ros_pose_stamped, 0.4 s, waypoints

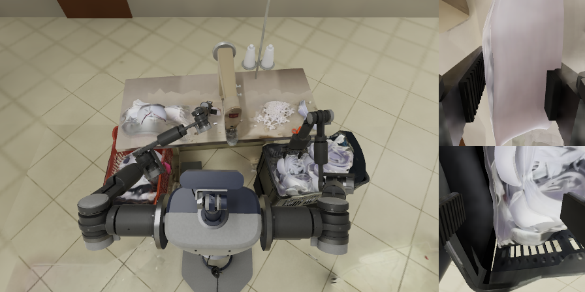R 438 -409 -11, -8 3 -100, 0 -100 -3, 74. L 701 46 72, 63 -12 -76, -75 15 -65, 33. Camera -177 -26 1200, 49 1 -87, 1 -100 -1
right_pose: {position: {x: 0.4379, y: -0.4085, z: -0.0110}, orientation: {x: -0.999, y: 0.001, z: 0.040, w: 0.016}}
right_gripper: {position: 0.0738}
left_pose: {position: {x: 0.7009, y: 0.0460, z: 0.0720}, orientation: {x: -0.596, y: 0.726, z: -0.264, w: 0.220}}
left_gripper: {position: 0.0333}

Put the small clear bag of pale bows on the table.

right_pose: {position: {x: 0.4404, y: -0.4067, z: -0.0095}, orientation: {x: -0.999, y: 0.001, z: 0.040, w: 0.016}}
left_pose: {position: {x: 0.6997, y: 0.0459, z: 0.0719}, orientation: {x: -0.599, y: 0.723, z: -0.265, w: 0.218}}
left_gripper: {position: 0.0317}
